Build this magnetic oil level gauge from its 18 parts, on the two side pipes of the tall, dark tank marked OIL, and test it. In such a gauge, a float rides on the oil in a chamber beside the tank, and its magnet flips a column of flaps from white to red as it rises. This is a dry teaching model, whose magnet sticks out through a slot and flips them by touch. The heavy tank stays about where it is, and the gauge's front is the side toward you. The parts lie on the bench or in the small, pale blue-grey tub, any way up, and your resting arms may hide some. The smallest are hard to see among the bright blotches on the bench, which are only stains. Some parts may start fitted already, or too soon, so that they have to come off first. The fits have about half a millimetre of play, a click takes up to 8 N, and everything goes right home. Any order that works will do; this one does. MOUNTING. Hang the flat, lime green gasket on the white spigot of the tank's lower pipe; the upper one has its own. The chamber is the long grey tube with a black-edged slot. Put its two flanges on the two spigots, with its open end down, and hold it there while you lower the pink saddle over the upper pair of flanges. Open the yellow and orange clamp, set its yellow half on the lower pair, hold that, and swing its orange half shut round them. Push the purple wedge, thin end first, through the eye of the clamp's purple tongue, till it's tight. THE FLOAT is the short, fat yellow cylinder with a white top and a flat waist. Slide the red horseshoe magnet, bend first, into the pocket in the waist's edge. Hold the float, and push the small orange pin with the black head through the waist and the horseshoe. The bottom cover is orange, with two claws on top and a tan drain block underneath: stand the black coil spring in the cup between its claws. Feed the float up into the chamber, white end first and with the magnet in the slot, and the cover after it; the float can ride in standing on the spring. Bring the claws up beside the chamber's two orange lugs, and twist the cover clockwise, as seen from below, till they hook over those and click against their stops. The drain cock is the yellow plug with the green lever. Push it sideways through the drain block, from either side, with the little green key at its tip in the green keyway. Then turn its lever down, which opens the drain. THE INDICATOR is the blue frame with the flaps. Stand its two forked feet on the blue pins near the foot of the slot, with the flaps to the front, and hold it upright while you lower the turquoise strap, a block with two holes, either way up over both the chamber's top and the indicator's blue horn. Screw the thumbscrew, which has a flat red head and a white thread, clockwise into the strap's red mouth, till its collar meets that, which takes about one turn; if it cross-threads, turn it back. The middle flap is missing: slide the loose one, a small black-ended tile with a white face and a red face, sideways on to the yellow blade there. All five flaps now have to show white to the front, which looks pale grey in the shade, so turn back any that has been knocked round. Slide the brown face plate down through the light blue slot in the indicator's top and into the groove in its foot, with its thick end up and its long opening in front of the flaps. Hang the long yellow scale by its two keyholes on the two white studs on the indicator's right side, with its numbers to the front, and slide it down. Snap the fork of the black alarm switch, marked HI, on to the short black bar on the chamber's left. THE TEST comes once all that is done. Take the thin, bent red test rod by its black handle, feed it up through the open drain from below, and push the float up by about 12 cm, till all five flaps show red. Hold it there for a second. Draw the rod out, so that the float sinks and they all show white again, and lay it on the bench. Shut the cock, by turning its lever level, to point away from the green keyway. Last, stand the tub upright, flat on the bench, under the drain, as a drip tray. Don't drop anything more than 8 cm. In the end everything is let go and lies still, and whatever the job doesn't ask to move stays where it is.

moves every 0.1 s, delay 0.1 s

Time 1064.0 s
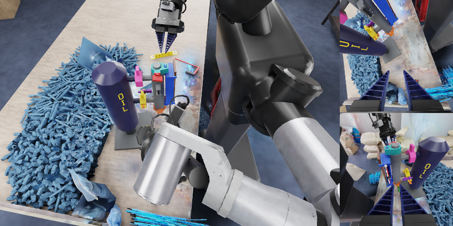C558 R490621395485544412401500517016e553551478 L487639312490584554586535462038e556573251

R495512522504505498500 L498520485498500498500
R494516528504506497500 L496526482497500497500
R493519533504507497500 L496530478497499496500
R495513523503504498500 L497520485
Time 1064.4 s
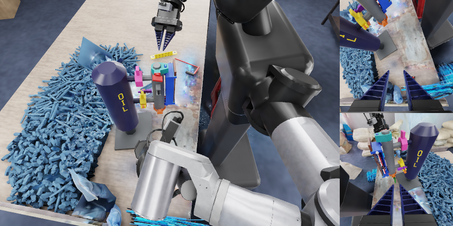C558 R487628407478550416404502526016e555549477 L486651304494586551587529461038e553574251

R496514522504504497500 L497521484498499498500
R495518527504506496500 L497526482497500498500
R495520532504507496500 L497530479497500497500
R497514523503504498500 L497520485498500498500
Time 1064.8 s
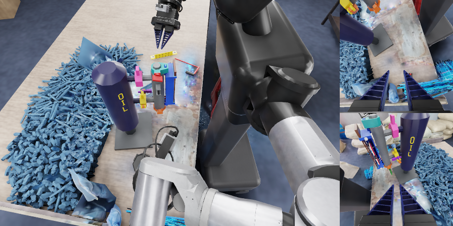C558 R485634417475555421406505533016e554549477 L485660297496588548588525460038e549574252

R497514522503504497500 L497520485498499497500
R497518527504505496500 L496526482497499497500
R496521531504506496500 L497531478497499497500
R497515521503505497500 L498521485
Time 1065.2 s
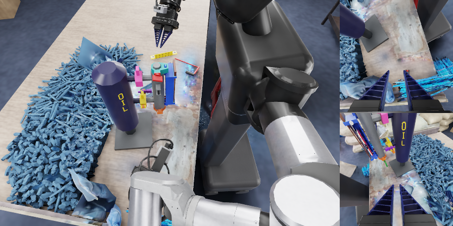C558 R484640426473560425408507539016e553550477 L483669291499589545589521460038e544576253

R498515521503505497500 L498521485498500498500
R497519527503505496500 L497526483497500497500
R497523532504506495500 L497531479496499496500
R498515522503504497500e492502500 L498521485497499498500
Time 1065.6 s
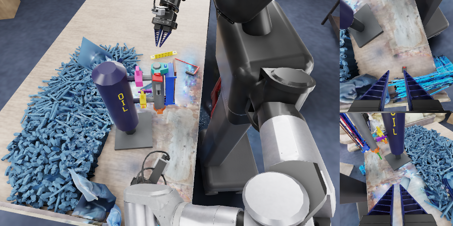C558 R483648437470565430412510547016e550552479 L482680284503591542590516460038e537579254

R498515521503505497500 L498521486497500497500
R498519526504506495500 L497527484497500496500
R498523530504506495500 L498531481496499496500
R498515521503504497500 L499522485497499498500
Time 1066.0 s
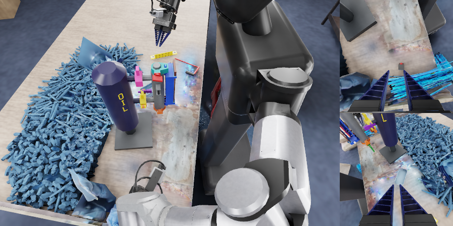C558 R482656447469570436417513554016e547554480 L481691278507592538591509460038e530583257

R498516521503504496500 L499518489497500498500
R498520526504505495500 L499520490497500497500
R499523530504506495500 L500522490496500496500
R499515521503504497500 L500515492497500497500e486508509
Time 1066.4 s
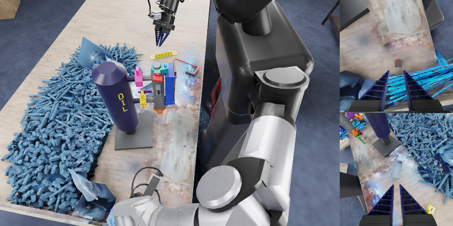C558 R481662455470574440421515559016e545558482 L481698275510593534591505459038e525588259

R499516520503505496500 L501512498498500498500
R498520525504506495500 L500512499498500498500
R499523529505506494500 L502514501498500498500
R499515520503504496500 L502510500
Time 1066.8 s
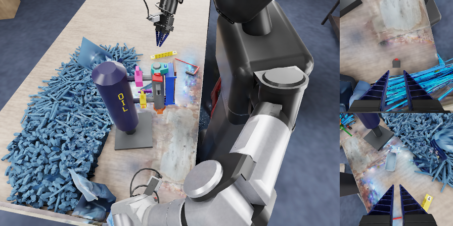C558 R481671466471580448428518567016e543564485 L481704274514594531591500459038e521591262

R499516520503504496500 L501505500
R500521525505506494500
R500524528505507494500
R499515519504504497500
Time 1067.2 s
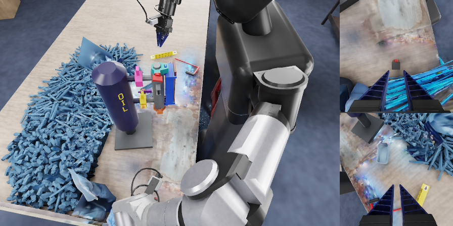C558 R481678474473585454434519573016e543570488 L482705274514594531591500459038e520592263

R500515519504505496500e509520508
R501514523505506495500
R498514512502504497500e471493490
R499517517504504495500e453481482
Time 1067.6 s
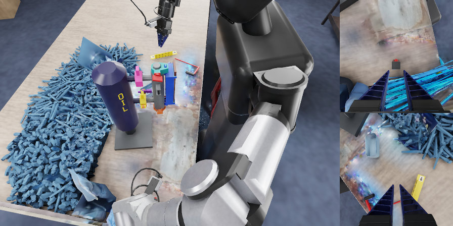C558 R482685483475589461441518579016e546579492 L482705274514594531591500459038e520592263

R500516514504504495500e452479481
R502522522507506492500e440478475
R503527529510508490500e431480471
R503527532511508490500e428481468
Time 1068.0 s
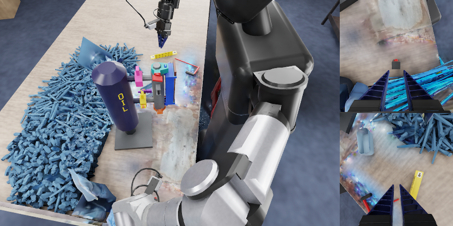C558 R482691487479592466447519583016e541582491 L482705274514594531591500459038e520592263

R504528535514510488500e423481463
R505526536515510488500e421482460
R504518528512507491500e428483460
R505513516510506493500e432480457
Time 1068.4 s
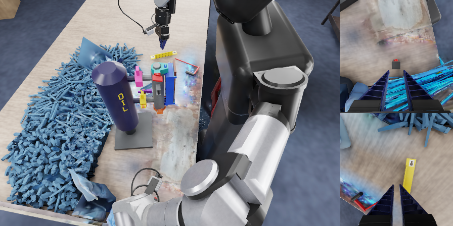C558 R484701498490598483460512591016e532585489 L482705274514594531591500459038e520592263

R506511510509506493500e430479453
R504509505507504494500e428479449
R504506504505503496500e430477449
R502505503503502498500e431477448
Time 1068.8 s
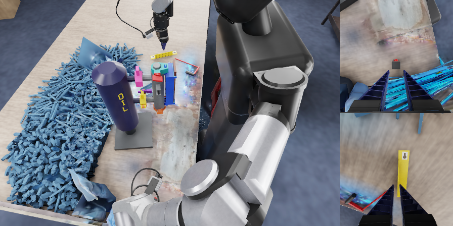C558 R486705501497600495468504595016e528587487 L482705274514594531591500459038e520592263

R502506501502501498500e431478447
R502506501503501498500e430478446
R503506502e431478446
R502506501502500499500e430479445
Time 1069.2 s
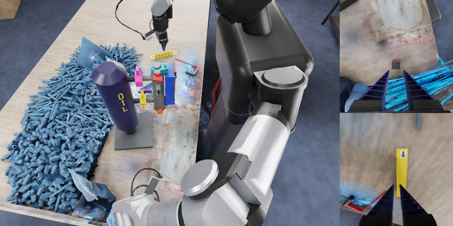C558 R486707501499600498469502595016e526588486 L482705274514594531591500459038e520592263

R503506502e429480443
R502504500501501499500e430479444
R502502501e431477444
Re432477444
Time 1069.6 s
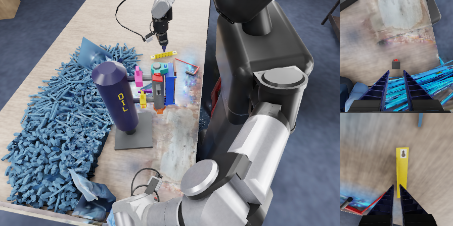C558 R486709501500600499470500595016e525589486 L482705274514594531591500459038e520592263

Re433476445
Re433476445
Re433476445
Re433476445
Re433476445
Re433476445
Re433476445
R501507501 L501506502
R501513501 L501511504
R501513501 L501512505
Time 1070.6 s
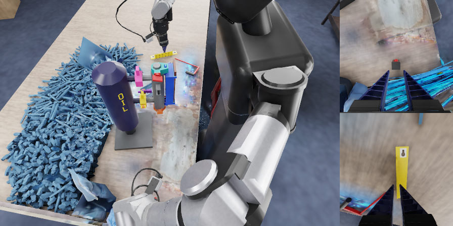C558 R487711502500600500470501595016e525590486 L482708275514594530591499459038e519593263

R500508501 L500507504
R499507500e505510503 L500505503
R498507500e506512504 L500506504
R499506500 L500506504
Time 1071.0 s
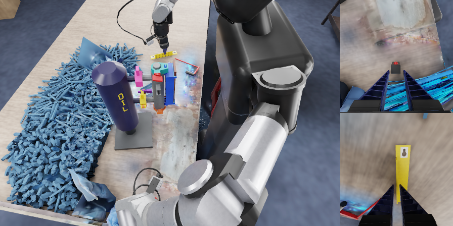C558 R488715502501600500469500595016e524593486 L482710276514594530592499460038e519595263

R498505500 L500505503
R498505499 L500504502
R498505500 L500505503
R498504500e504509502 L499504503
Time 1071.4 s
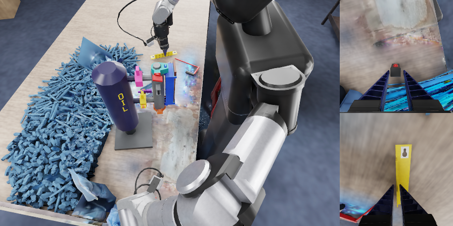C558 R488717502501600500470500595016e525596486 L483713276514594530592499460038e518596264

R498502499500500500485e505507502 L500501502501500500462
R498500499499500500485 L499500501500500500462
R498499501500500501495 L499499501500501500476
L499499501500501500477
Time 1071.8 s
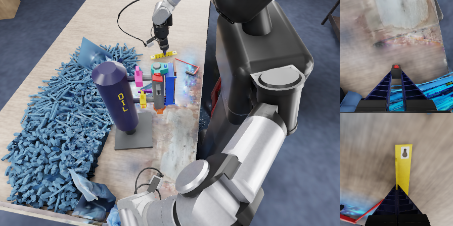C558 R488718502501600499470501595003e526598487 L483713277514594531592499460023e518597264

L500499500500500500477
L499500501
L500500501
hold
hold
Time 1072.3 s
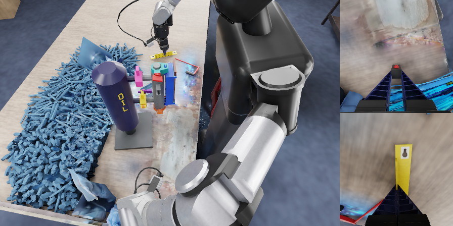C558 R488718502500600500470500595003e526597487 L482713277514594531592499460023e518596264

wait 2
R499490499499499500498 L500489500501500501490
R499480498498499500498 L500478500501500503490
R498482493491496501498 L500475502502500510490
R498490486485492502498 L501477506504501516490
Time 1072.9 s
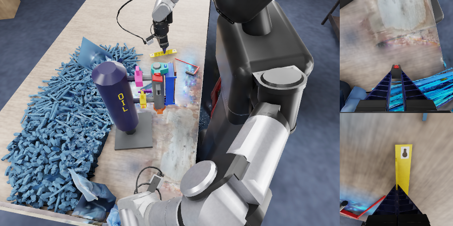C558 R487712500499600493466507594003e528595488 L482706277507595532592507460023e524590260

R500490484485492502498 L506476510505502517490
R500488479484492503498 L505474515505503518490
R499483473484492504498 L506473520506504519490
R500481472485492504498 L508472523506504518490
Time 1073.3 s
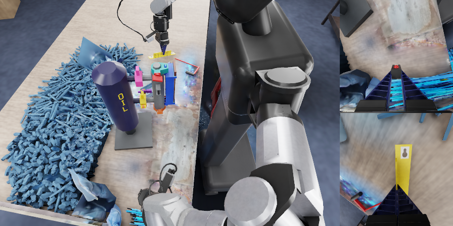C558 R486708492498596472455524586003e530596489 L483697280486592537587530460023e539582253

R500477465484491505498 L508470527506504518490
R501475462484491505498 L508469530506504518490
R502472458485491505498 L509469533507504518490
R502471454485491506498 L510469535507504517490
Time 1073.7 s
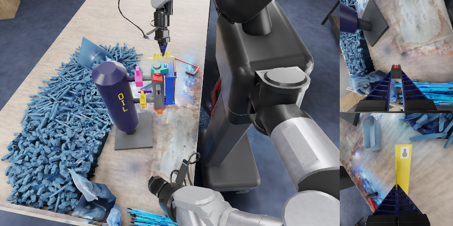C558 R486698477496587450442538572003e533593490 L485685290464581545573555459023e557579249

R503469452485490507498 L511471537507504516490
R504469452485491507498 L509471540508505517490
R504473459488493506498 L508476536508504514490
R505478466491494505498 L506481532508503511490
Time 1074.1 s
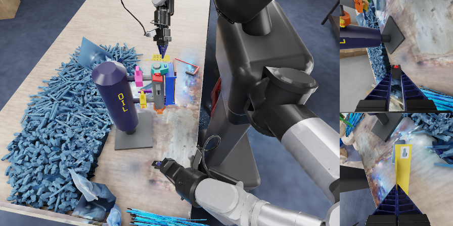C558 R486686457495574433430545555003e536589491 L489673305449566555554575462024e572581249

R504480469492494505498 L505483528507503510490
R503487480494496503498 L503488519504502507490
R503487480494496503498 L503489519504502507490
R504482474493496504498 L503487523506503509490
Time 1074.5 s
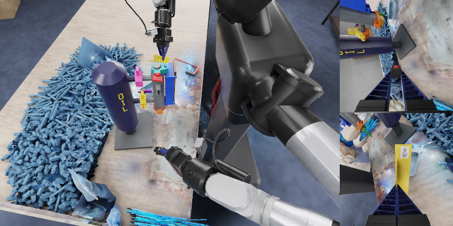C558 R487678445495565424423546544003e538586491 L491666315442553562542585468024e582590249

R504479469492495505498 L505485528507503510490
R504487481495496503498 L503490519504502507490
R504487480495497503498 L503491518505502507490
R504482474493496505498 L503490521506503509490
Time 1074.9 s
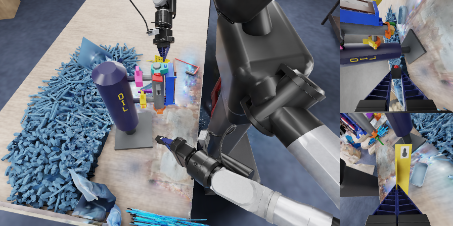C558 R488672436496559419419545537003e539584491 L492662323439542567533591473024e587598250

R505479469492495506498 L504488525508503509490
R504486481495497503498 L502492517505502506490
R505486481495496503498 L502493515505502506490
R505482474493495505498 L503492518507502509490
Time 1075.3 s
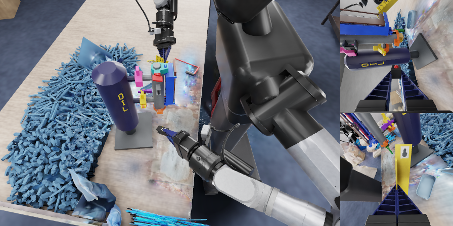C558 R490665426497550414414542528003e541583491 L493657332438527573521596482024e593611254

R505479469492495507498 L502493520508502509490
R504486481495497504498 L501496513505501506490
R505486481495497504498 L501497510505501506490
R506481474493496506498 L501497511507501508490
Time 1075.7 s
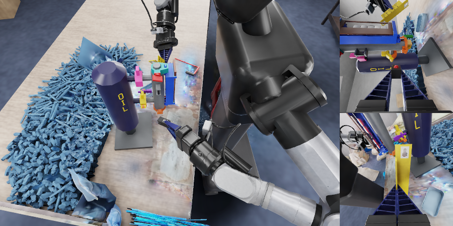C558 R491658416498542409409537520003e541582491 L494655339437513577510599491024e596622260

R508478469492495507498 L501497513508501509490
R505486481494497504498 L501499508505501505490
R505486481494496505498 L500500505505501505490
R507482474492495507498 L500499505508501508490
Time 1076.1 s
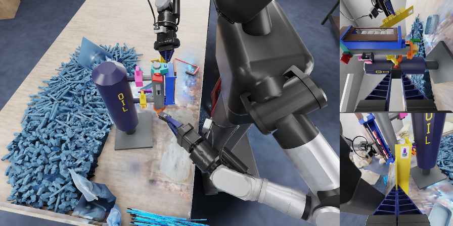C558 R493651406499533406406531511003e541582491 L495653343438499578500600501024e598631266

R509479470491495508498 L500500505509501509490
R510479472490495509498 L499502502504500505490
R510481475490495508498 L499502499
R508485479492496507498
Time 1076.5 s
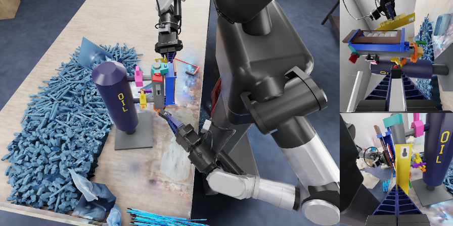C558 R496644396502521402402521503003e540583491 L495653344439488578493599509024e598638272

R505492489496497504498
R505492491495497504498e500510502
R505491490493497506498e500512502
R506491491493497506498
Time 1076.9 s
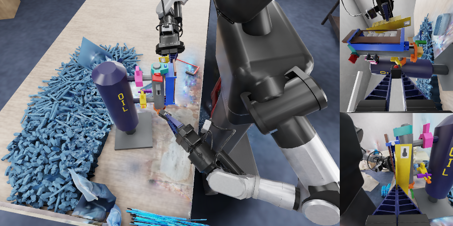C558 R499639390505512401401511496003e539587491 L495653344439489578492599509024e599638272

R505492492494497505498
R504495495496498503498
R503497496497499502498
R503497495498499502498
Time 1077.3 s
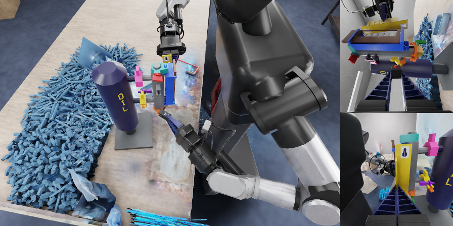C558 R500637388507507400400506494003e538589491 L495653344439489578492599508024e599638272

R503497494498499502498
R502497494497499503498
R503498494497499503498
R502498495
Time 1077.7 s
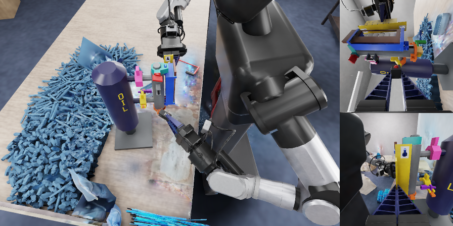C558 R501636385508504400400501492003e537591491 L495653344439489578492599508024e599638272

R501498498
R501499499
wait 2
R501499497498500500498
R501499495
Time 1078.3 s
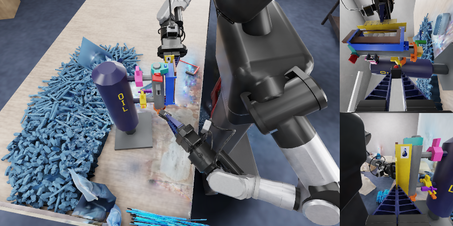C558 R501636384508503400400501492003e537592491 L495653344439489578492599508024e599638272

R501500494498500501498
R501499494
R501499494498501500498
R501499496
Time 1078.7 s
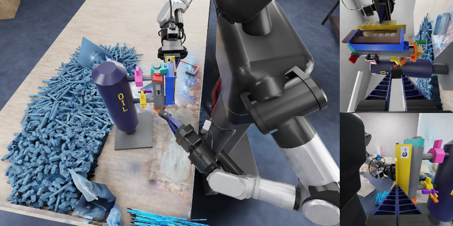C558 R501636382507500400400500493003e536594491 L495653344439489578492599508024e599638272

R501500498
hold
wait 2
R500500498
R500501496
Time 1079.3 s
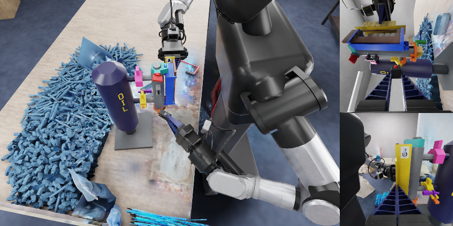C558 R501636382507500400400500493003e536594491 L495653344439489578492599508024e599638272

R501500495
R501500495
R501500496
R501500496
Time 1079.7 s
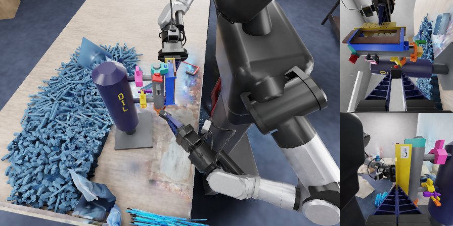C558 R501636380507500400400500493003e535595491 L495653344439489578492599508024e599638272

R501500495
R501499496500499500498
R501499498
hold
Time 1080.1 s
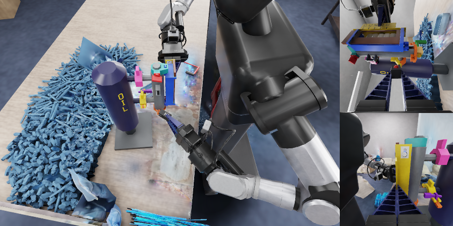C558 R501636378507500400400500493003e535596491 L495653344439489578492599508024e599638272

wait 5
R501502500
R501504501
R501504501
R500505500
R500507500
